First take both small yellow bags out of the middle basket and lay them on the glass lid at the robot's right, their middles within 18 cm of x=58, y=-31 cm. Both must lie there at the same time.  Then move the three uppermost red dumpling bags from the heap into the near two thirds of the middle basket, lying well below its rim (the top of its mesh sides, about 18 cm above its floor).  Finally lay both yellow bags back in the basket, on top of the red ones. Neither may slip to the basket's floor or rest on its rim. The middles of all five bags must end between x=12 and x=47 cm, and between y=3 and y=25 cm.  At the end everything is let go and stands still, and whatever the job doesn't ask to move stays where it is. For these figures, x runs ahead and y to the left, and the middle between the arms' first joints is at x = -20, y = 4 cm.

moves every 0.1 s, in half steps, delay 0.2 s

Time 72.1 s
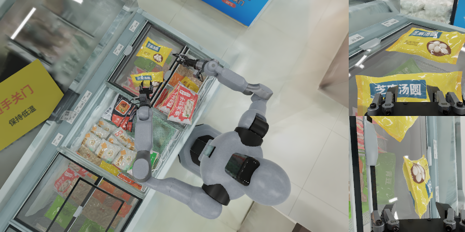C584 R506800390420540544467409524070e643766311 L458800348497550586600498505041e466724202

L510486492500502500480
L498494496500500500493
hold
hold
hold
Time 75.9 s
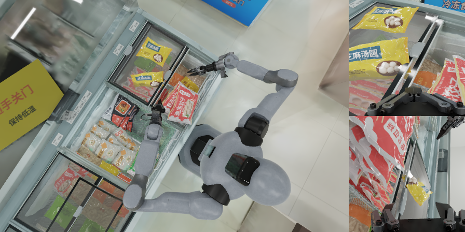C584 R533801359407532482469405496070e660729322 L484798314508564577599501488000e459712176

R521506480501488502500e484462525 L518508474496504500500
R521504480501486502500e477452533 L520508473496504500500
R524510478501484497500 L518508474
R520508482499490498500 L514506481496502502500
R513504486501490502500e481474520 L514508479496504502500
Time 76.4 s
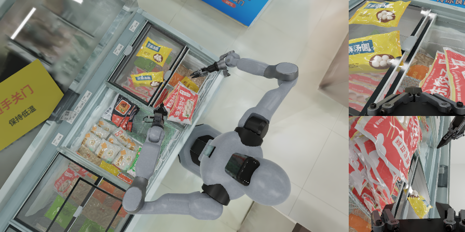C584 R538802353409531471470405491070e656721328 L488799308510566574599501485000e459711173

R514508483501488502500e478474521 L515506478496504502500
R518514483502488499500 L520508473496504500500
R517510481502490499500 L520508473496504500500
R515506482500490500500 L516508475494502501500
R512508484500492500500 L518508474494504501500
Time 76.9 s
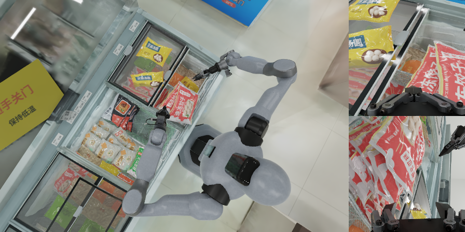C584 R542804349413531462472405488070e653718331 L492800303512568572598501482000e459709171

R504508491501496502500e492502507 L519506476
R503508489500494500500e489498508 L518508474496504502500
R506510490500494500500 L520508473
R505508493500494500500 L518506474496504500500
R506510490 L518508474494504501500
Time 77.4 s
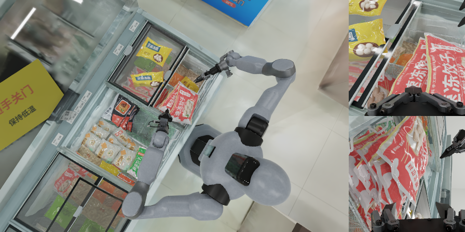C584 R544806345415531457473405485070e652719332 L497801297513571570598502479000e459708168

R504508491501496502500e492502507 L519506476
R505510488501494502500e490502508 L521508475496504500500
R505510493 L520510473496504500500
R502506495500496500500 L516506475496504502500
R502506492 L518508474496504502500e501484497
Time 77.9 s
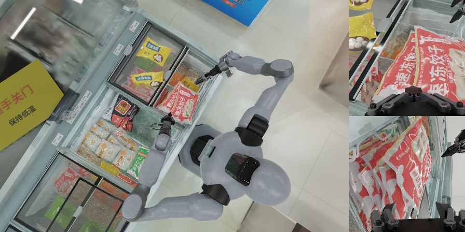C584 R546808343417531453474405484070e651720332 L501802291515573567597501476000e459707166

R502506495498496501500 L518508474496504500500e500482500
R504508491 L518508474494504501500
R502506495500498500500e489496508 L520506473496504500500
R502506492500496500500e488492511 L518506474496502502500
R502506492 L518508474496502502500
